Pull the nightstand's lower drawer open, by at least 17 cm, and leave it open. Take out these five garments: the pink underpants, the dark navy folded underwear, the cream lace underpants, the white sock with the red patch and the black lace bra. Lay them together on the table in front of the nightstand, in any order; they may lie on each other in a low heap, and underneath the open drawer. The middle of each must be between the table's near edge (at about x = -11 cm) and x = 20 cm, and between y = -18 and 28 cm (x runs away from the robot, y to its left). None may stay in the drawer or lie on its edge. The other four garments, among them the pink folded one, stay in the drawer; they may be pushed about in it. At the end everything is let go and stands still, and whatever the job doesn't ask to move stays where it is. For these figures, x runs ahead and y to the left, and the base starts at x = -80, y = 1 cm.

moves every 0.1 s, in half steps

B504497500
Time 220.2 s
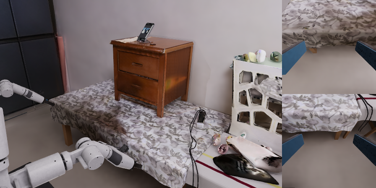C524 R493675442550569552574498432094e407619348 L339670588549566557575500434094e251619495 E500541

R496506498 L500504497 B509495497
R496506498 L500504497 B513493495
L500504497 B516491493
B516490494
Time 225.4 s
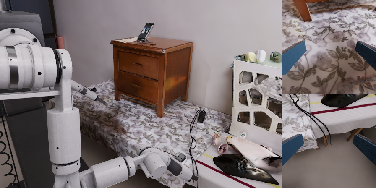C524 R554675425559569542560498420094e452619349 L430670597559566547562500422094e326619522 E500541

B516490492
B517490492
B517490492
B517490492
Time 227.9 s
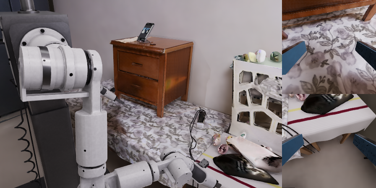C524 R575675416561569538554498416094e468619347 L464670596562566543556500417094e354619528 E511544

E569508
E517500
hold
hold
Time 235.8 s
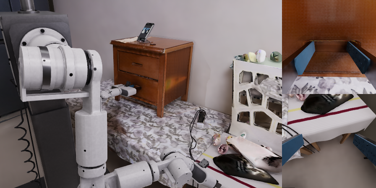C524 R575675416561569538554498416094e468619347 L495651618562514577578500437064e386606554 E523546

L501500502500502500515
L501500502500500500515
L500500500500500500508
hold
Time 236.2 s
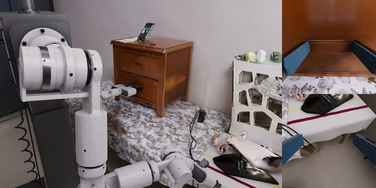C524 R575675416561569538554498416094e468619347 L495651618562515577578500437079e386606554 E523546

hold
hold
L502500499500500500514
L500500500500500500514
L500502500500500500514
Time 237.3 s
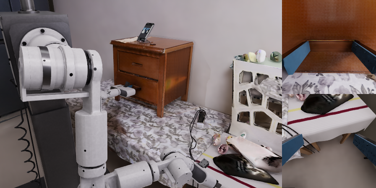C524 R575675416561569538554498416094e469619347 L493651615562515577578500437079e383608554 E523546

L481500479500500500514
L483500478499500498514
L481500479500500500514
L481500479500500500514
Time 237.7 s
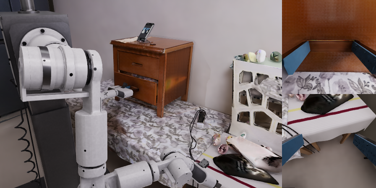C524 R575675416561569538554498416094e469619347 L489651611562515577578500437079e378610552 E523546

L481502479500500500514
L487502487500500500514
L488500486500500500514
L485500481500500500514
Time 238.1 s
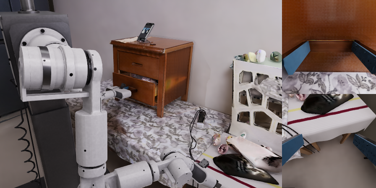C524 R575675416561569538554498416094e469619347 L486651607562515577578500437079e374612551 E523546

L483500478500500500514
L481500479500500500514
L481500479500500500514
L483500478500500500514
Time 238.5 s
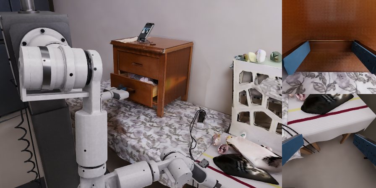C524 R575675416561569538554498416094e469619347 L482651603562515577578500437079e370614549 E523546

L483500478500500500514
L481500479500498500514
L489500488500498500514
L489500488500500500514
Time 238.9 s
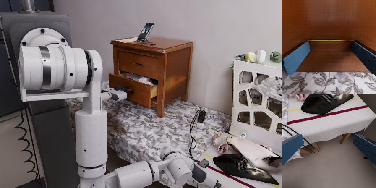C524 R575675416561569538554498416094e469619347 L480651599562515577578500437079e367615547 E523546

L484500480500500500514
L483500478500500500514
L481500479500500500514
L481500479500500500514
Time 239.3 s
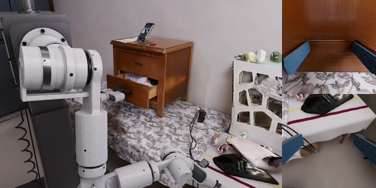C524 R575675416561569538554498416094e469619347 L476651595562515577578500437079e363616546 E523546

L483500478500500500514
L483500478500500500514
L481500479500500500514
L489500488500500500514
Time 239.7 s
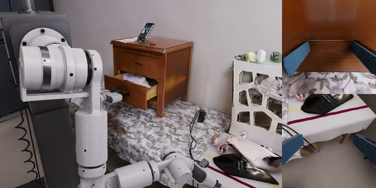C524 R575675416561569538554498416094e469619347 L472651591562515577578500437079e360617544 E523546

L489500488500500500514
L483500482500500500514
L483498478500500500514
L481498476500500500514
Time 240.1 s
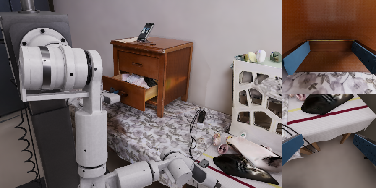C524 R575675416561569538554498416094e469619347 L469651587562515577578500437079e357618542 E523546

L481500479500500500514
L481500479500500500514
L483500478500500500514
L484500480500500500514
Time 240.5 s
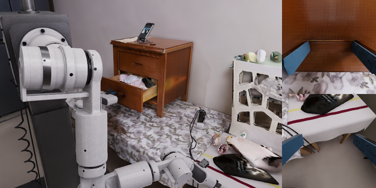C524 R575675416561569538554498416094e469619347 L466651582562515577578500437079e354618540 E523546

L489498488502500499514
L490500490502500499514
L488500486500500500514
L487500485500500500514e484504480
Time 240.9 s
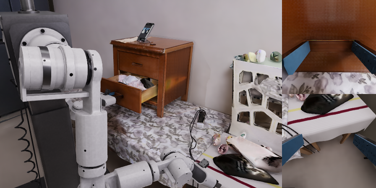C524 R575675416561569538554498416094e469619347 L463651579562514577578500437079e352619538 E523546

L488500486500500500514e484504480
L488500489500500500514
L490500490500500500514
L492498491500500500514
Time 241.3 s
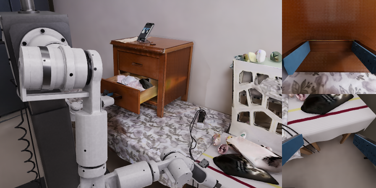C524 R575675416561569538554498416094e469619347 L461650577562514577578500437079e349619535 E523546

L492498491500500500514
L493500493500500500514
L494500495500500500514
L494500495500500500514
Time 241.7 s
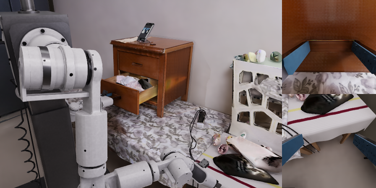C524 R575675416561569538554498416094e469619347 L460650575562514577578500437079e348619534 E523546

L496500493500500500514
L496498493500498500514e494502485
L494500495500498500514e494502485
L495500496500500500514
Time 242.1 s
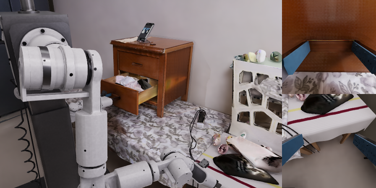C524 R575675416561569538554498416094e469619347 L459650574562514577578500437079e347619532 E523546

L498500497500500500514
L495500496500500500514
L495500496500500500514
L497500495500500500514
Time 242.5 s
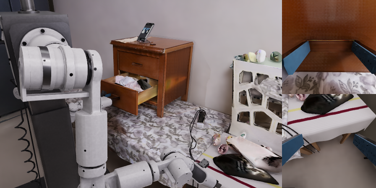C524 R575675416561569538554498416094e469619347 L458650573562515577578500437079e347619532 E523546

L497500495500500500514
L495500496500500500514
L496500498500500500514
L497500495500500500514
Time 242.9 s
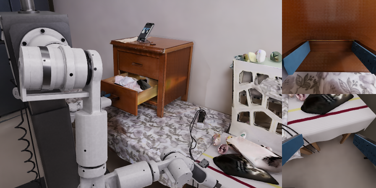C524 R575675416561569538554498416094e469619347 L457650572562515577578500437079e346619532 E523546

L498500497500500500514
L497500499500500500514
L498500501500500500514
L500500500500500500495
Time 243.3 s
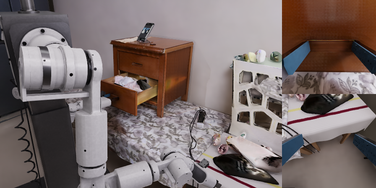C524 R575675416561569538554498416094e469619347 L457650572562515577578500437079e346619531 E523546

L500500500500500500495
hold
hold
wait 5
L487500485e490500492
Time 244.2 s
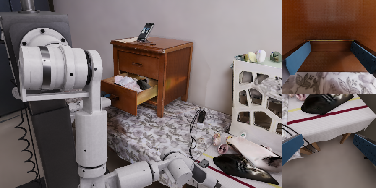C524 R575675416561569538554498416094e469619347 L457650571562515577578500437076e345619531 E523546

L461500454e471500476
L456500450e468500474
L478502474e483500485
L495502493
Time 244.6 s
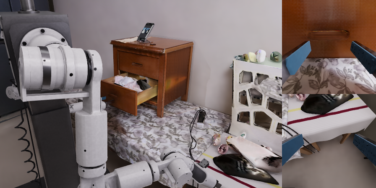C524 R575675416561569538554498416094e469619347 L451651563563516576577500436076e341619527 E523546

hold
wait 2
L509482499498496497500e509502496
L527434494488488489500e535506484
L543390488473480482500e563510472
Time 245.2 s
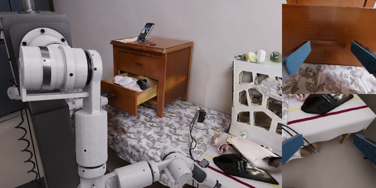C524 R575675416561569538554498416094e469619347 L454641562559517579581492442076e345620525 E523546

L546378476462478480500e585508464
L541390465457486483500e588504462
L532416461459496489500e574498467
L520452472472500495500e549498479
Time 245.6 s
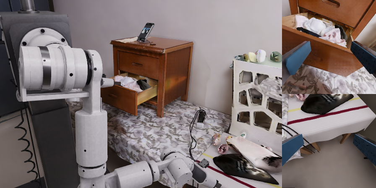C524 R575675416561569538554498416094e469619347 L462621555555534577583469454076e361621518 E523546

L508482487491500497500e520498491
L503496498
hold
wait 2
L504502507499500503500e507500503
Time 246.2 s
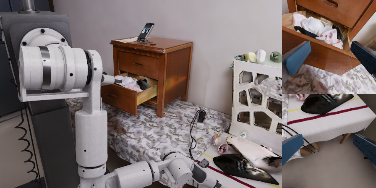C524 R575675416561569538554498416094e469619347 L463619554555536575583467455076e365620518 E523546

L519506531502498511500e526496509
L536512560508496519500e550492520
L550514587507494524500e570486532
L556514607501494530500e586476538
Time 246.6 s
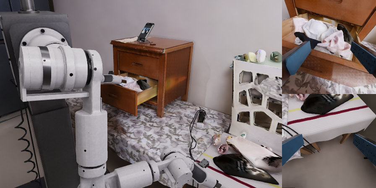C524 R575675416561569538554498416094e469619347 L471623569546541579589484457076e375618522 E523546

L561512618496494534500e600466541
L560512621488494532500e606454542
L560508609479496529500e606444539
L558504586472500524500e603436534
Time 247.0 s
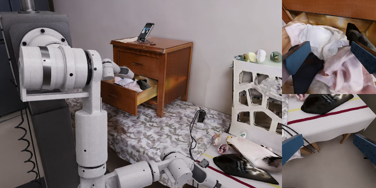C524 R575675416561569538554498416094e469619347 L483626593531559574592502460076e397608531 E523546

L558502557466506518500e592432529
L563496529463512510500e583428526
L565490504463516503500e570432518
L560486488468516500500e557440512
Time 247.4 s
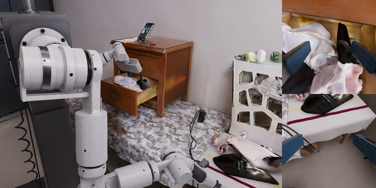C524 R575675416561569538554498416094e469619347 L495626598532579553587498451076e413595535 E523546

L546484483477512499500e541454506
L528486488486508497500e524470503
L513494494494504499500e508490502
hold
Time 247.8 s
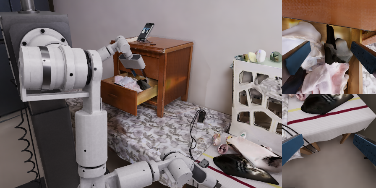C524 R575675416561569538554498416094e469619347 L501623596535582544584492447076e418589536 E523546

hold
hold
hold
L505510504500500500492
L508520509500500500492
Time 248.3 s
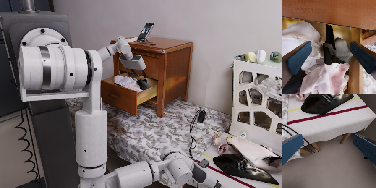C524 R575675416561569538554498416094e469619347 L502624596536583544584492446071e418589537 E523546

L506514508500500500484e488504532
L506514505500500500484e485502542
L505520514500500500488
L509520513500500500494
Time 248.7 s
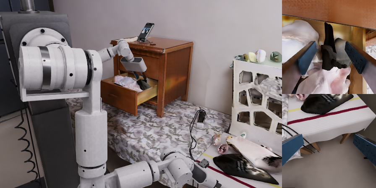C524 R575675416561569538554498416094e469619347 L504629598536583543584492446053e416589543 E523546

L510522510
L507522510e489496534
L508520512e488496539
L507520514
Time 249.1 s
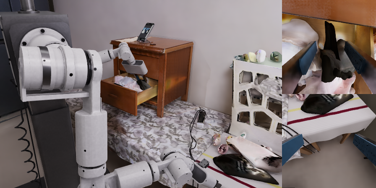C524 R575675416561569538554498416094e469619347 L505633601535583544584493447052e415588548 E523546

L508518512
L510520510
L511520512e497492521
L504512507e495494521
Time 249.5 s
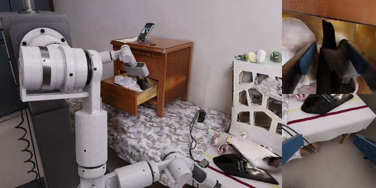C524 R575675416561569538554498416094e469619347 L507637602535583543584492447052e415587550 E523546

L499502503
L500500500500500500492
L500500500500500500492
L500500500500500500484
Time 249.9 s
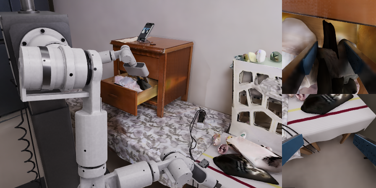C524 R575675416561569538554498416094e469619347 L507638602535583543584492446042e415586551 E523546

L500500500500500500484
L500500500500500500484
L500500500500500500484
L500500500500500500484
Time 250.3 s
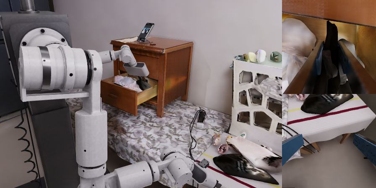C524 R575675416561569538554498416094e469619347 L508637602536583543584492446022e415586551 E523546

L500500500500500500486
L500500500500500500487
L500500500500500500488
L500500500500500500489
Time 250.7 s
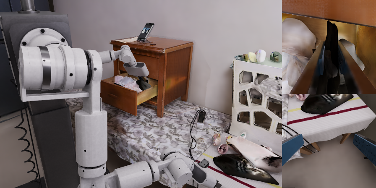C524 R575675416561569538554498416094e469619347 L508637602536583543584492446017e415586551 E523546

L500500500500500500493
L500500500500500500493
L499490498500500500493
L495478496
